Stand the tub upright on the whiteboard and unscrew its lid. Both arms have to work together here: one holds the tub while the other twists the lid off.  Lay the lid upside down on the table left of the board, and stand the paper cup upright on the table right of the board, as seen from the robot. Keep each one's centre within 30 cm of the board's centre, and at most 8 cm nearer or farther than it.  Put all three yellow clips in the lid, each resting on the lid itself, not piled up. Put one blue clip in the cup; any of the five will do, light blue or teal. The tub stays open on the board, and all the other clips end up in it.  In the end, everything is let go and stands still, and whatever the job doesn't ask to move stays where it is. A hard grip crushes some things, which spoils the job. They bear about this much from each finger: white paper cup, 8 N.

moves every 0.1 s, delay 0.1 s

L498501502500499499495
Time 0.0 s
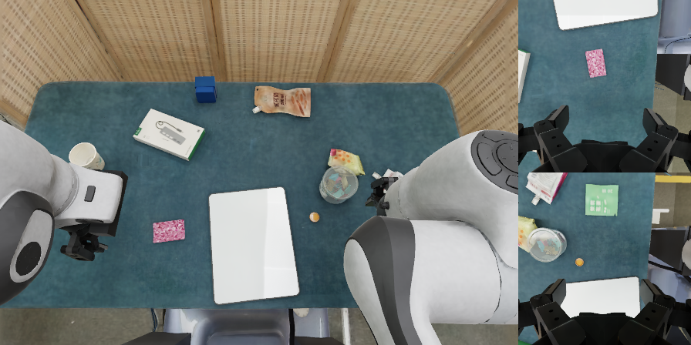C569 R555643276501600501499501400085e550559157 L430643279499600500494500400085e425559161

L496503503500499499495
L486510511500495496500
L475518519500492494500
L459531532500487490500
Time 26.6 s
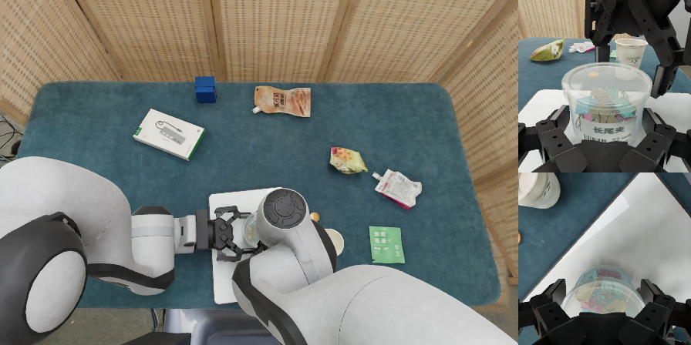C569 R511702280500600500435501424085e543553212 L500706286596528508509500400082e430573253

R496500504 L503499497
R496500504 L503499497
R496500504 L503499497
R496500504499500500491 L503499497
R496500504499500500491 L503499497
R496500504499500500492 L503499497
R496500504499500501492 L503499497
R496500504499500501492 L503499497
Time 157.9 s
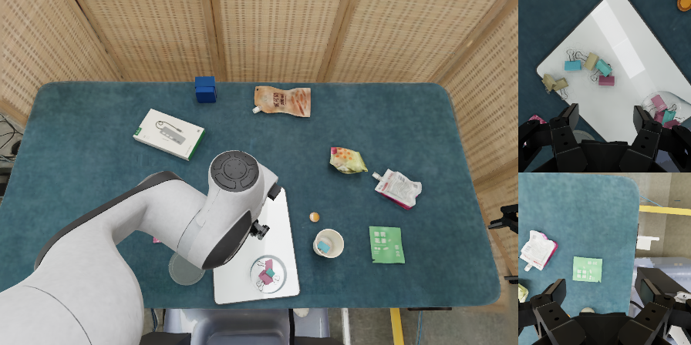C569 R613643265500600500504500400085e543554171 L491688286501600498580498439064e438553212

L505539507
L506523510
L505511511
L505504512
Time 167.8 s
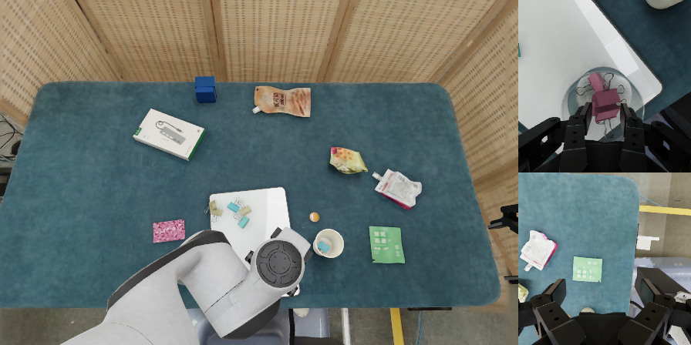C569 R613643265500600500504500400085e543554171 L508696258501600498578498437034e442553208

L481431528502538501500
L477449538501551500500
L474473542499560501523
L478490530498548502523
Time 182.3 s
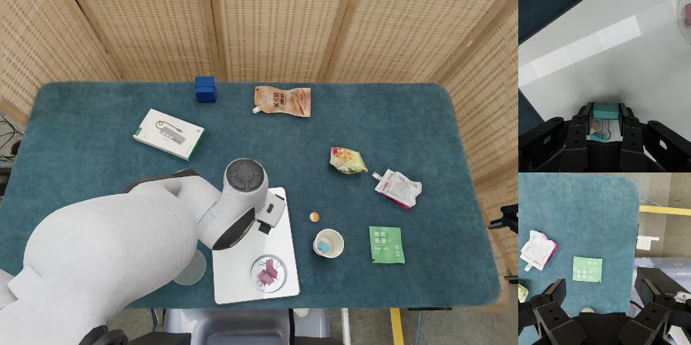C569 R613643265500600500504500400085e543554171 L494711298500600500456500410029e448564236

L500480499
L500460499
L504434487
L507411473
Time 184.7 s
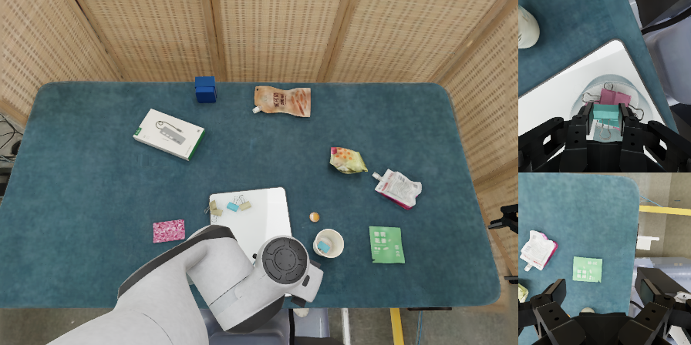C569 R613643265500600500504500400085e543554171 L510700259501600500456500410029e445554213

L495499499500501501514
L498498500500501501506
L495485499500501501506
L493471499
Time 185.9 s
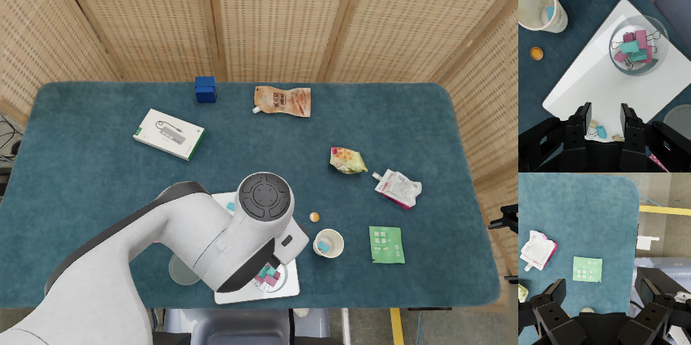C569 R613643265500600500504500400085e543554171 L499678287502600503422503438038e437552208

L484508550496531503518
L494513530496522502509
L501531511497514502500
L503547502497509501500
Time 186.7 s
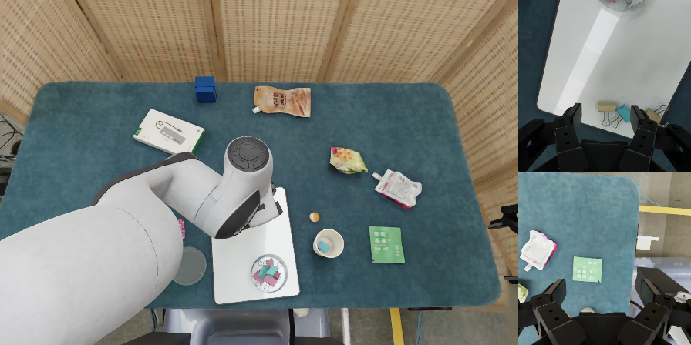C569 R613643265500600500504500400085e543554171 L495699300499600499408499461057e444559228

L501499502
L501491504
L501490504
L500491503
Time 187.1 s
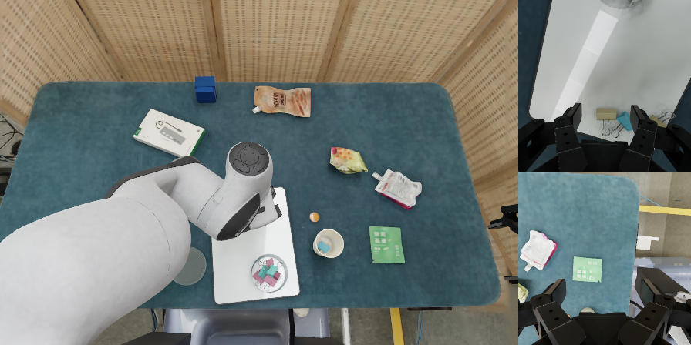C569 R613643265500600500504500400085e543554171 L496701300499600499408499461057e445560231

L499492501
L498493499
L497495498
L497497497
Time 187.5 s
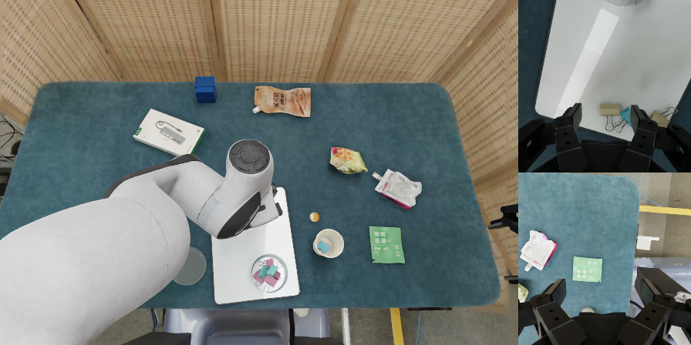C569 R613643265500600500504500400085e543554171 L496699302500600500407500462057e445560230

L497499496
L497500495
L497500495
L498500497
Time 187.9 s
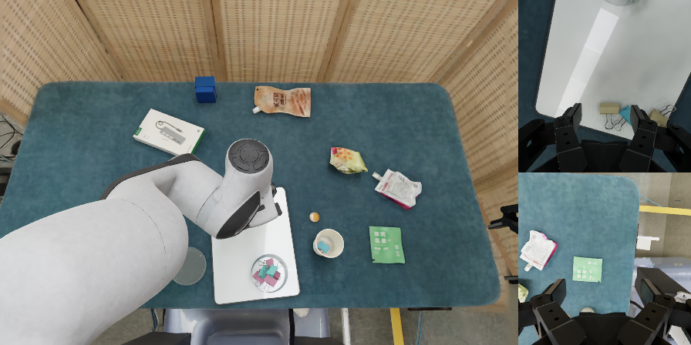C569 R613643265500600500504500400085e543554171 L495699301500600500407500463057e445560230

hold
hold
hold
hold
L501502500500499499490
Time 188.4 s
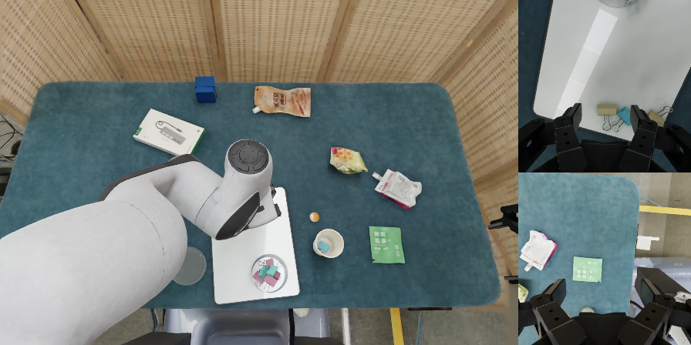C569 R613643265500600500504500400085e543554171 L495699301499600500407499463057e445559229

L501505500500499499490
L501511499500498499494
L501517499501496499500
L502522500501496499500
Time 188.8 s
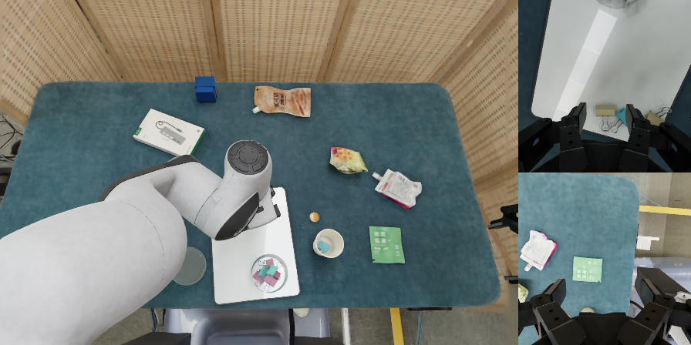C569 R613643265500600500504500400085e543554171 L494700300499600499407498463046e445560230

L504526502501496499500
L506529503502497499500
L507530504502497499500
L507528505502497499500
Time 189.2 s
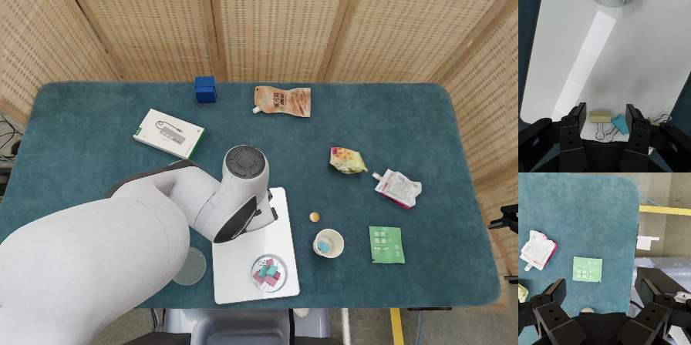C569 R613643265500600500504500400085e543554171 L493705299499600498408498462046e446561232

L507525505502498499500
L508519507503498499500
L508513507503498499500
L508509508503498499500
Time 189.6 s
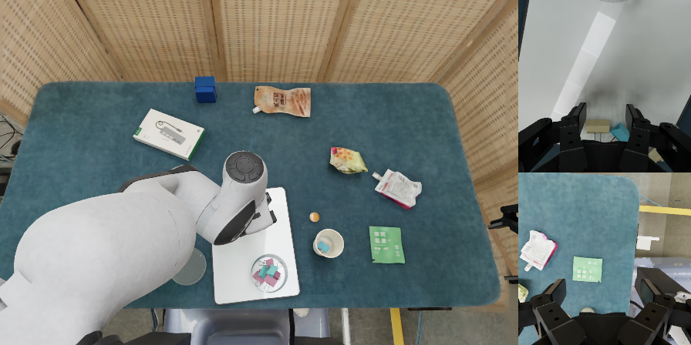C569 R613643265500600500504500400085e543554171 L493710298499600498408498461046e447563235

L508507508503498499500
L506507512503498499500
L505507515503498499500
L502507517
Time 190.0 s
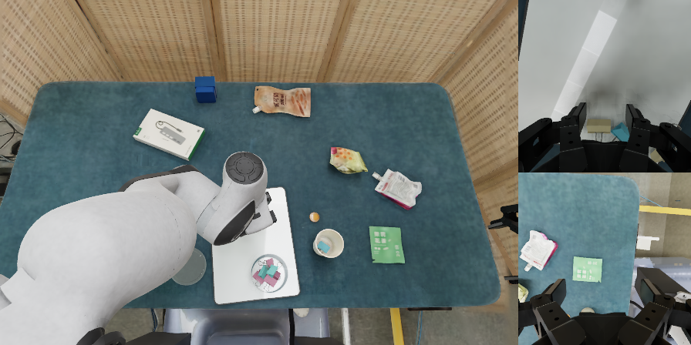C569 R613643265500600500504500400085e543554171 L493710299499600499408499461046e447563236

L501507519
L501506516
L501506514
L502506510
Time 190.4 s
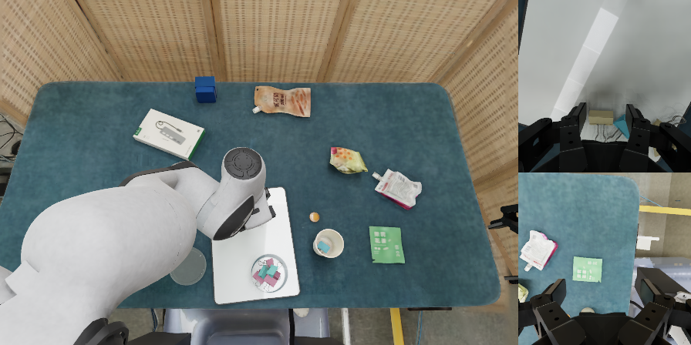C569 R613643265500600500504500400085e543554171 L493710302499600499408499460046e448564237

L503506508
L503506507
L503506506
L503505506501500499460
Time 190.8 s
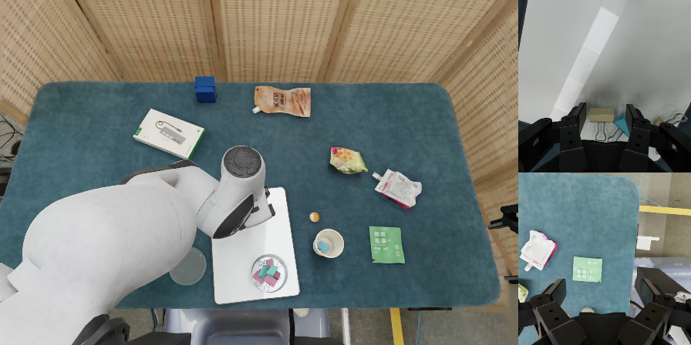C569 R613643265500600500504500400085e543554171 L493710303499600500408499460046e448565238

L503505506501500499460
L502504504500500499460
L502502502500500500467
L502502500500500500472
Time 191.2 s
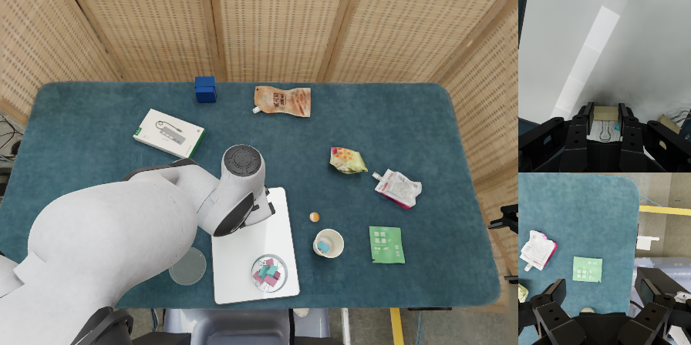C569 R613643265500600500504500400085e543554171 L493711305500600500408500460028e448565239

L502502499500500500472
L501502498500499500472
L501502498
L501502498
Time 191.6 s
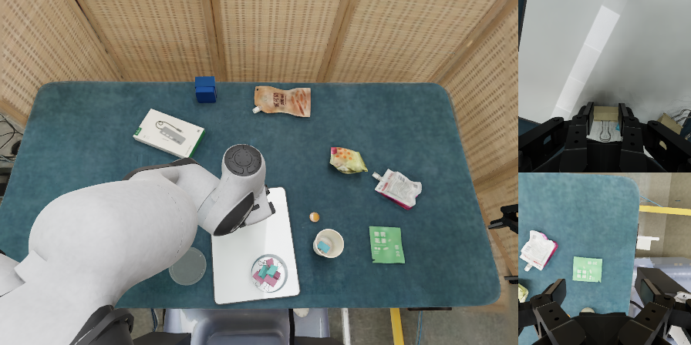C569 R613643265500600500504500400085e543554171 L493711305500600501408500460028e448565239

L501502498
L501502498
L501502498
L501502498
L501502498
L501502498
L501502498
L501502498
L501502498
L501502498
L501486498
L501471498
L495450492499497500490
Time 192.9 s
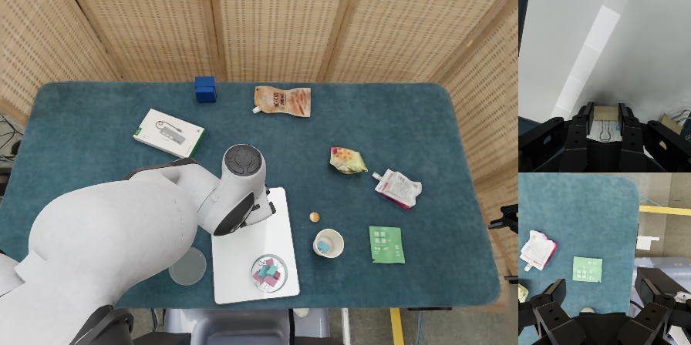C569 R613643265500600500504500400085e543554171 L494710305500600501408501460028e447564237

L487431484499494502490
L470437463497484504490
L455451442496476505490
L438470418494468506490
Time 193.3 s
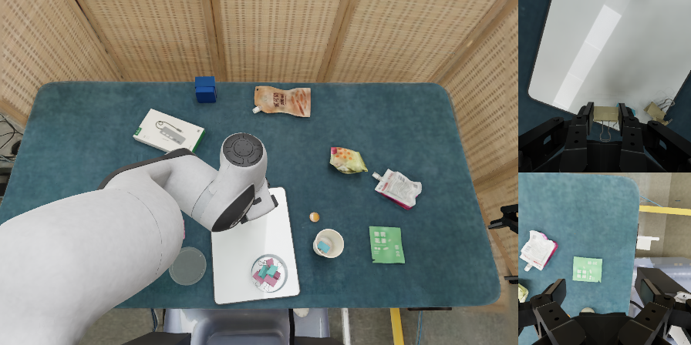C569 R613643265500600500504500400085e543554171 L490697302498600500414498450028e442559228

L426483403493463506490
L422487399493460506490
L421487399493459505490
L432487412494464504490
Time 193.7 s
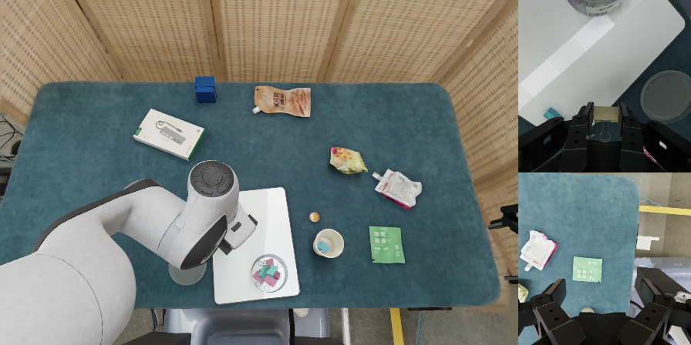C569 R613643265500600500504500400085e543554171 L470696278492599491439488422028e435553211

L442489424496469502490
L462502446497479501490
L477515463498487500490
L490531476499493499490
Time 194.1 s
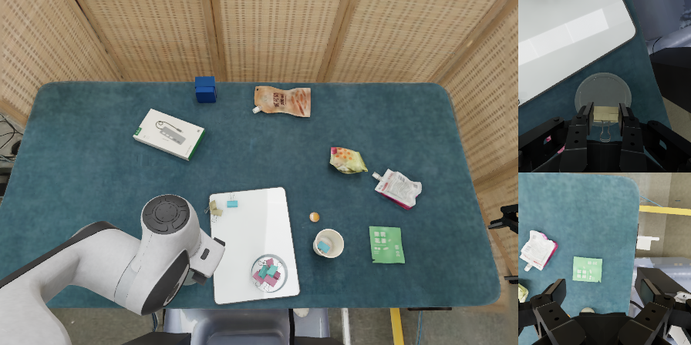C569 R613643265500600500504500400085e543554171 L456696262491599486459484410028e430551199

L497543486499496498490
L499543489498497499490
L499539491497497499490
L498526494498498500490
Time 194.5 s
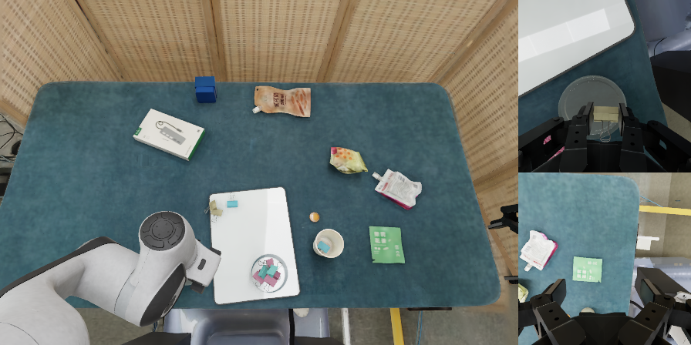C569 R613643265500600500504500400085e543554171 L456707260493599486461484409028e432551206

L498514497
L499505499
hold
L498498499
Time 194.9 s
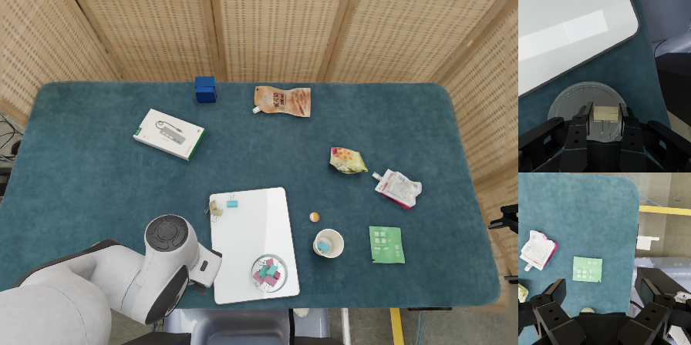C569 R613643265500600500504500400085e543554171 L456711259493599485462483409028e434552213

L498498498
L498498498
L498498498
L498498498
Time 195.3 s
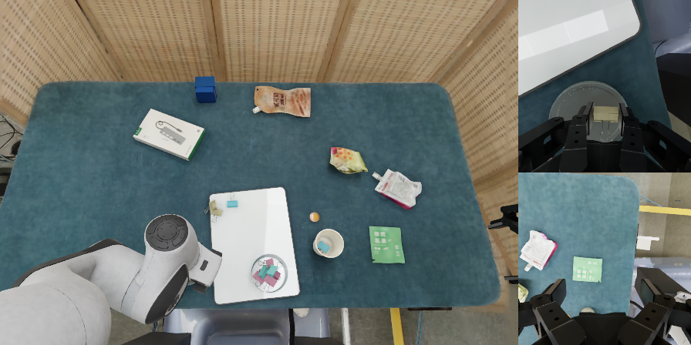C569 R613643265500600500504500400085e543554171 L456711259493599485462483409028e434552213

L498498498
L499498498
L499498497
L500499497
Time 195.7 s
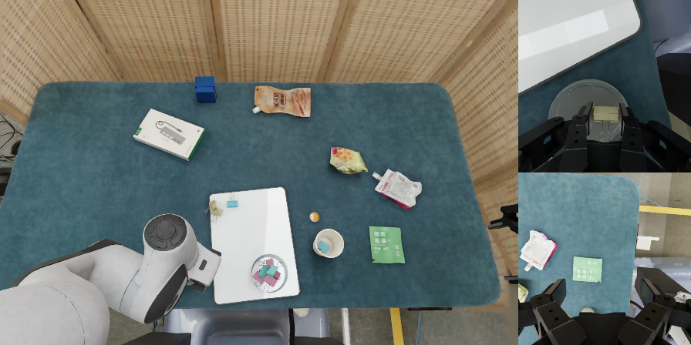C569 R613643265500600500504500400085e543554171 L455711259493599485463484409028e434552213

L500499498
hold
hold
hold
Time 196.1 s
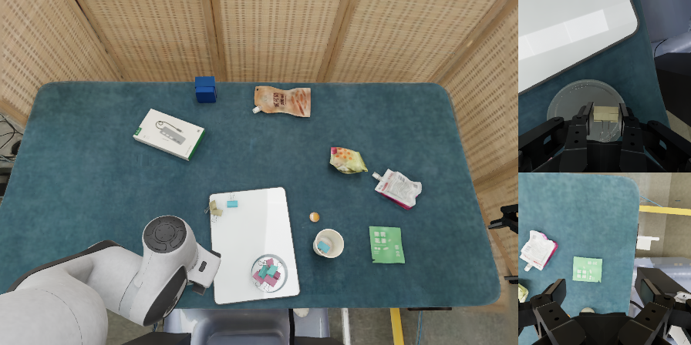C569 R613643265500600500504500400085e543554171 L455711259493599485462484409028e434552212

hold
hold
L500500500499500500514
L500499500499500500506
L501487501499501500506
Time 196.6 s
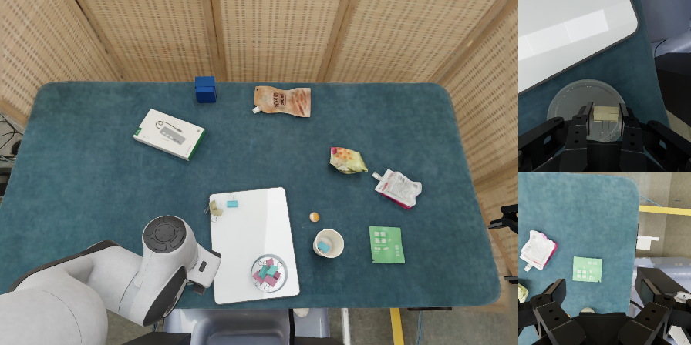C569 R613643265500600500504500400085e543554171 L455711259493599485462484409036e433552211

L502475502
L510447518501511499500
L518422533503519497500
L530409555506533495500
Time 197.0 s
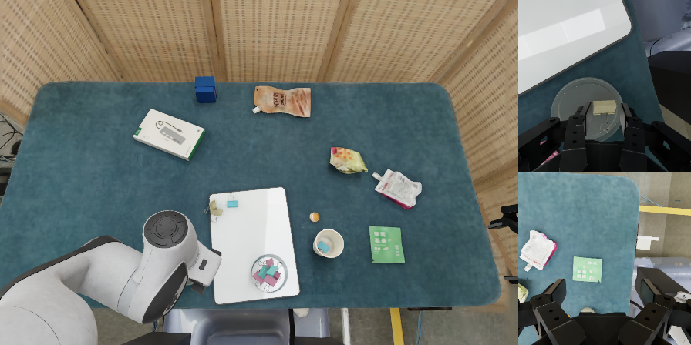C569 R613643265500600500504500400085e543554171 L457701262491598485456482412034e431551203

L537405569507544494500
L543428580506553493500
L547455586504558494500
L546484585502556494500
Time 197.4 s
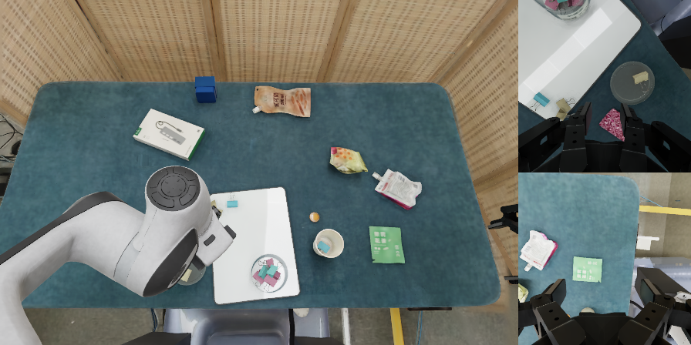C569 R613643265500600500504500400085e543554171 L469674283495600499419496441034e427551195

L544504583499554496500
L537529570498544497529
L532545560498535497529
L523564540498522497525
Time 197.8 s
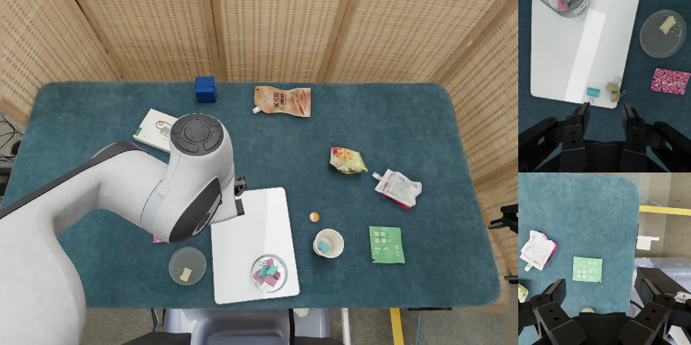C569 R613643265500600500504500400085e543554171 L479675302498600502401499484047e433552210

L516576525498513497516
L511570516499506497507
L509560511499504498500
L508538511500502498500
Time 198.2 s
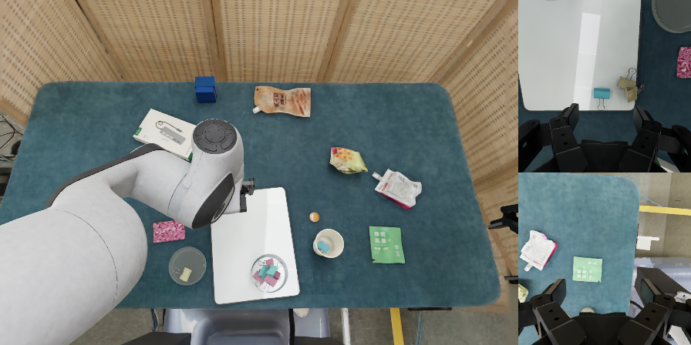C569 R613643265500600500504500400085e543554171 L481694306498600500400498493063e440556224

L507520511500502497500
L507508511501502497500
L507503510501502497500
L506503509501501497500
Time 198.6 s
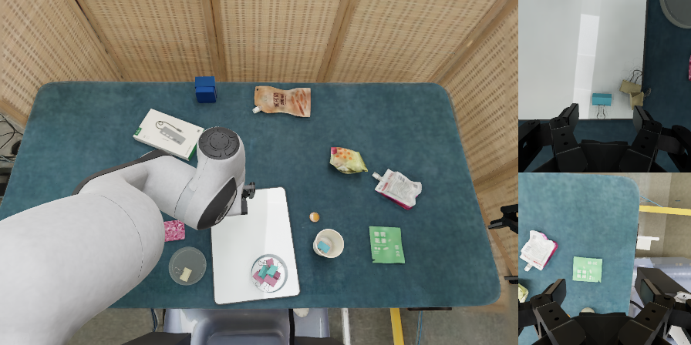C569 R613643265500600500504500400085e543554171 L482698306498600499400498494063e443559229

L506504508501501497500
L504505506
L503505505
L501504503
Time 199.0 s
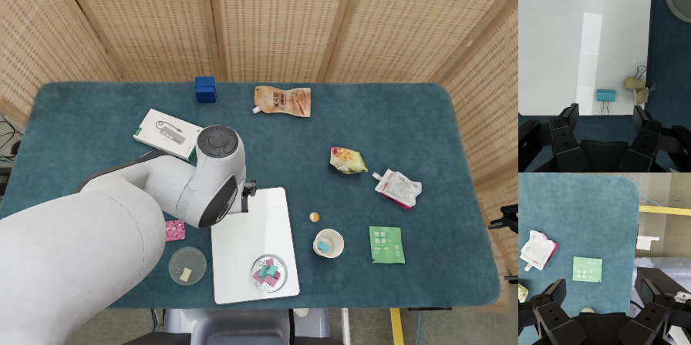C569 R613643265500600500504500400085e543554171 L483698308501600500400501494063e443559230

L500502502
hold
hold
hold
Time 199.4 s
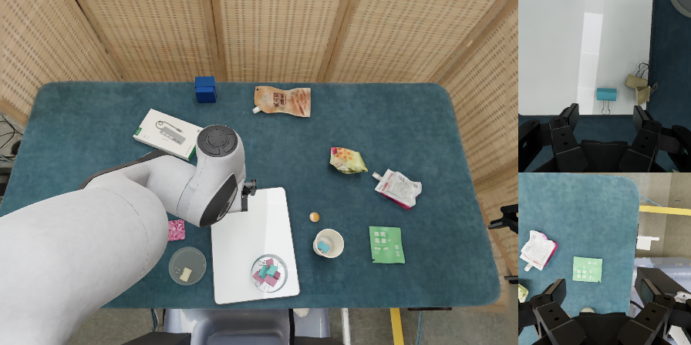C569 R613643265500600500504500400085e543554171 L483699309501600500400501494063e443560231

L501499498
L501499498
L501499498
hold
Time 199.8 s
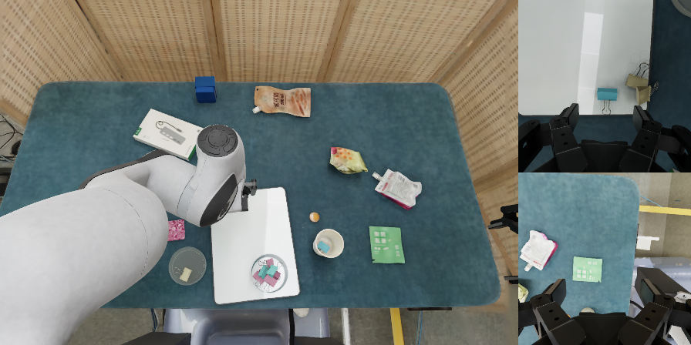C569 R613643265500600500504500400085e543554171 L483699309501600500400501495063e443560231

hold
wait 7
L499502499500500500484
L499504499500500500484
L499513499500500501488
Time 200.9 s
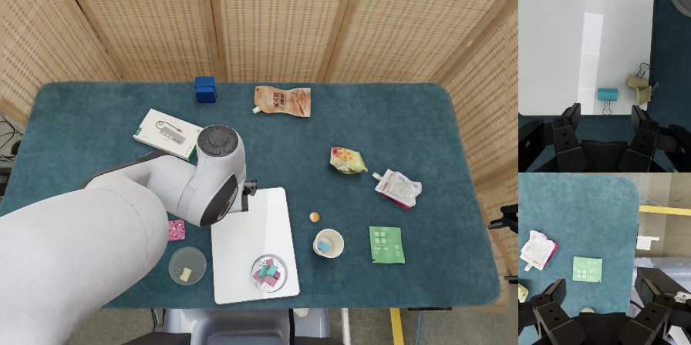C569 R613643265500600500504500400085e543554171 L483699308501600500400501495050e443560231

L499520499
L500527499
L500531500
L501531501
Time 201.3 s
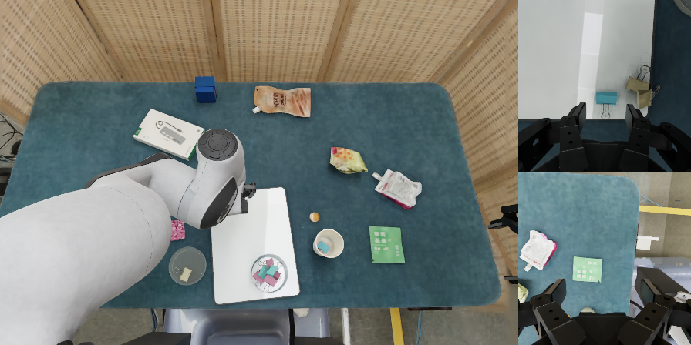C569 R613643265500600500504500400085e543554171 L483704308501600500400501495047e444561233

L501529502
L501522503
L501516504
L501510505
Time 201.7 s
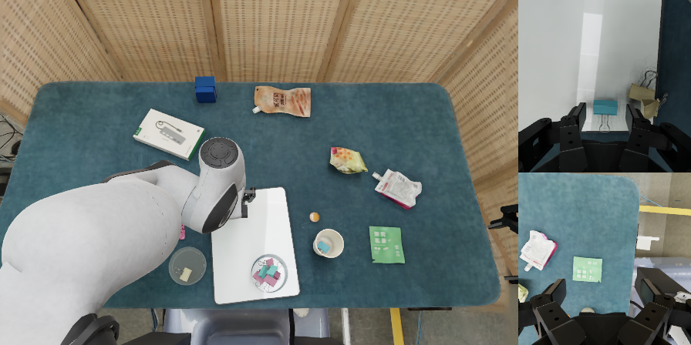C569 R613643265500600500504500400085e543554171 L483710307501600500400501495047e446563236

L501507505
L501505505
L501505505
L501505505501500501460
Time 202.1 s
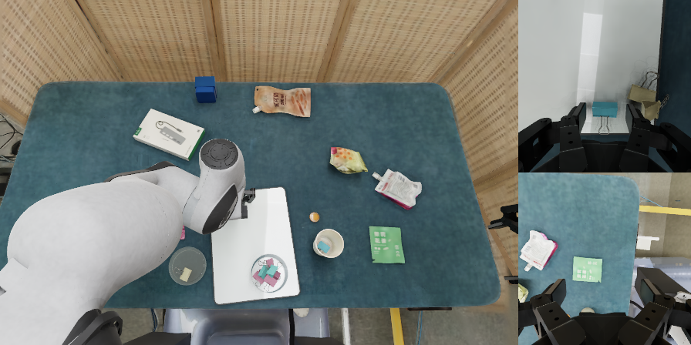C569 R613643265500600500504500400085e543554171 L483710307501600500400501495047e446564237

L501505505501500501460
L501505505500500501460
L501505504500500501467
L500505503500500501472
